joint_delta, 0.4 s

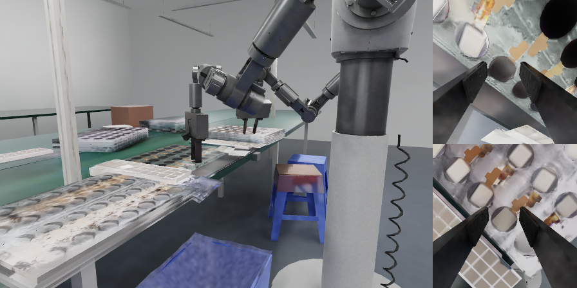R joints 133 -78 -103 -94 -1 121 53, 504 -411 61, 26 -30 -92, -77 -64 -1, 46. L joints -132 -106 146 -61 -26 98 -103, 544 80 19, 1 0 -100, 71 -70 1, 47. Camera 30 966 266, 43 -88 -18, -90 -43 -1

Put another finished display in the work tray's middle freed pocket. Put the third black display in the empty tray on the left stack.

R500500500501498501503487 L500500500500500500501487
